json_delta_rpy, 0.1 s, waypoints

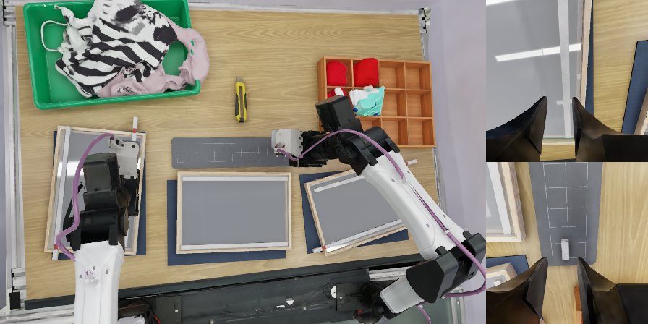R 384 -95 53, 1 41 -91, 100 0 1, 33. L 279 327 59, 30 -2 -95, -9 -100 0, 26. Camera 304 199 864, 7 -18 -98, -2 -98 18

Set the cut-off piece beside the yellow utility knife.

{"right": {"position": {"x": -0.1, "y": -4.0, "z": -12.0}, "rotation": {"roll": 0.1, "pitch": 0.3, "yaw": -0.1}, "grip": 0.34}, "left": {"rotation": {"roll": 0.0, "pitch": 0.2, "yaw": 0.1}}}
